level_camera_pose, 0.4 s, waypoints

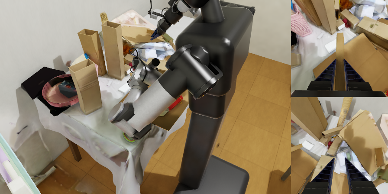R 39 738 1287, -67 74 8, 11 0 99, 35. L -44 829 952, -20 72 66, 96 -1 30, 27. Camera 928, 0 70 72, 100 0 0
R510685572433574508511500599035 L489707488480572566596499530027

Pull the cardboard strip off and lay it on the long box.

R510684572433574508511500599036 L515704518503567574600499497000
